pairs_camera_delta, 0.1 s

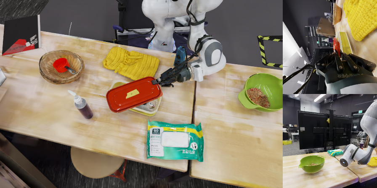R 61 -50 856, -94 31 -14, 1 45 89, 13. Camera 821, 0 -46 -89

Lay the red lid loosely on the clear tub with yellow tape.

position x=+2 y=-3 z=-3 rotation rx=-0.2 ry=-0.2 rz=+0.0 grip=-13
